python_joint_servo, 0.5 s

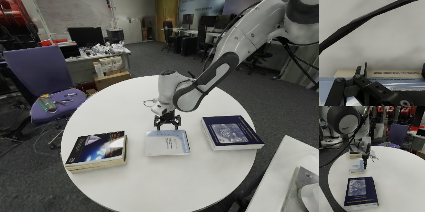R joints -26 51 38 -107 -43 141 -104, 592 124 14, -4 4 -100, -63 -78 0, 87. Camera 228 464 562, 63 -50 -60, -64 -77 -3
arm.servo_j([-0.458, 0.884, 0.664, -1.876, -0.753, 2.454, -1.818])
arm.gripper.move(0.087)

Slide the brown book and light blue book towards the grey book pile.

arm.servo_j([-0.456, 0.838, 0.649, -1.952, -0.728, 2.494, -1.774])
arm.gripper.move(0.088)
